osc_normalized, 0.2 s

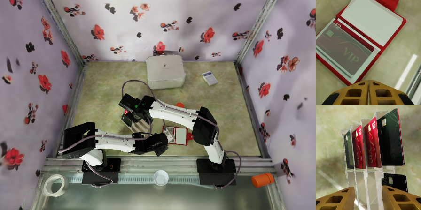R 235 123 151, 36 26 -90, 66 -75 5, 28. L 110 -34 58, 34 -52 -78, -84 -54 -1, 0. Camera -182 1 977, 50 1 -87, 1 -100 0

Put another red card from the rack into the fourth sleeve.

[0.058, 0.120, -0.078, -0.036, -0.038, 0.040, 0.39, 0.000, 0.000, 0.000, 0.000, 0.000, 0.000, 1.00]
